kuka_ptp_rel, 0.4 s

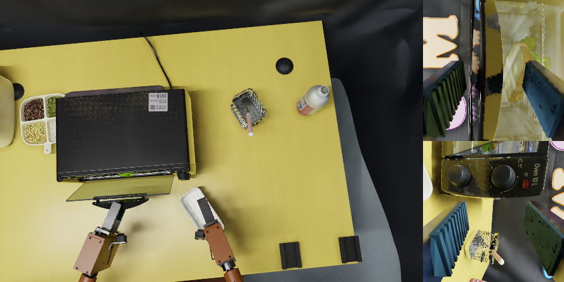R joints 108 -66 -147 -109 -18 35 -41, 380 -52 156, 79 55 -27, 23 15 96, 44. L joints -50 -86 131 -109 126 34 -22, 327 169 175, 98 -15 -9, -10 -3 -99, 45. Camera 427 -65 1100, 14 3 -99, 20 -98 0

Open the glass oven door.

R: GRIP(42.0)
L: PTP_REL {A1 5.93, A2 -8.69, A3 -5.45, A4 -7.86, A5 -16.01, A6 -14.23, A7 18.95}
L: GRIP(59.1)
